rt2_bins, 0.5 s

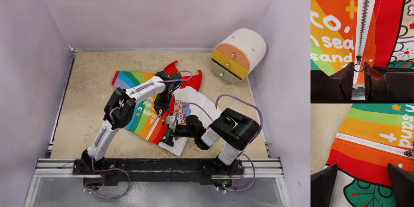R 173 -23 35, 19 92 -33, 98 -19 3, 86. L 277 -15 46, -3 -1 -100, -36 -93 2, 18. Camera -148 16 971, 46 0 -89, 0 -100 0

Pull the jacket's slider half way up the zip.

0 128 129 128 128 127 128 9 128 128 128 128 128 128 255
